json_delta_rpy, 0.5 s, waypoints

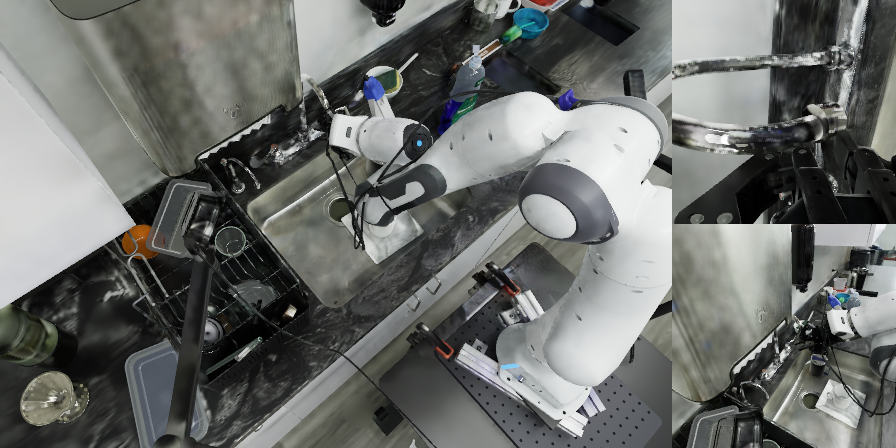R 694 61 345, 79 5 -61, -60 -6 -80, 19. Camera 139 476 1204, 35 -29 -89, -64 -77 0

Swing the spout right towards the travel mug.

{"arm": {"position": {"x": 32.9, "y": -96.5, "z": 2.6}, "rotation": {"roll": 1.1, "pitch": -0.9, "yaw": -8.1}}}
